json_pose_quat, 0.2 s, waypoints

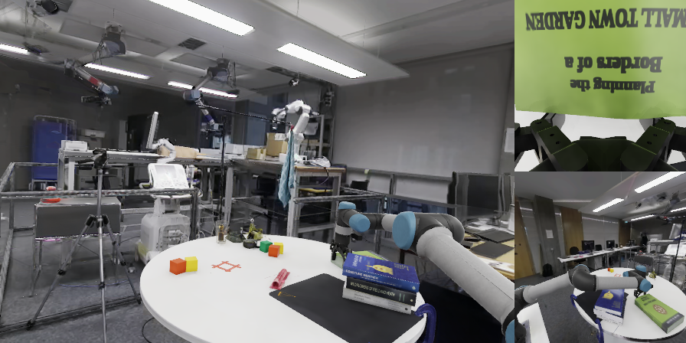R 852 -363 24, 8 -3 -100, -93 37 -8, 85. Camera 74 917 530, 74 -67 -6, -66 -75 7
{"arm": {"position": [0.852, -0.363, 0.024], "rotation": [0.022, -0.562, 0.826, -0.035], "gripper": 0.085}}

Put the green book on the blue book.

{"arm": {"position": [0.845, -0.389, 0.023], "rotation": [0.028, -0.547, 0.835, -0.043]}}
